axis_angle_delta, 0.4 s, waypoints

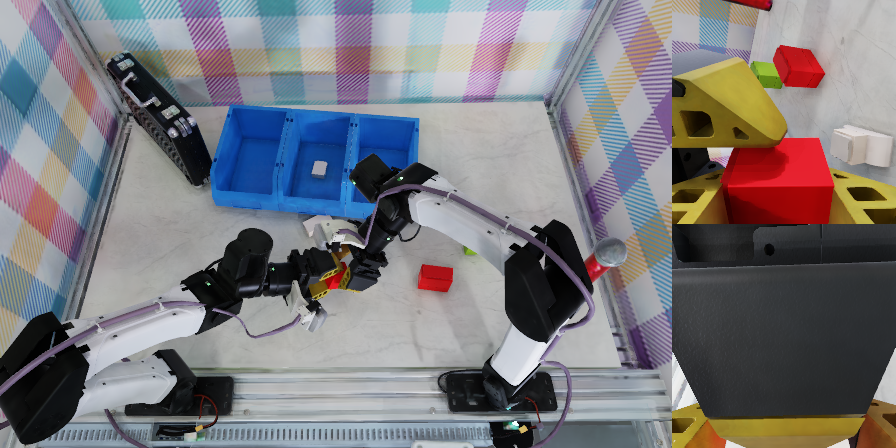R 188 -3 158, -36 61 -70, 93 31 -20, 59. L 184 7 155, 23 -89 -40, -29 33 -90, 42. Camera -165 -12 950, 50 1 -87, -1 -100 -2

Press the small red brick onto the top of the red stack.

right position: 0.0 0.0 0.4; rotation: 0.63 -0.78 0.00 0.7; gripper: 5.9
left position: 0.0 0.0 0.0; rotation: -0.72 -0.70 -0.01 0.1; gripper: 0.0
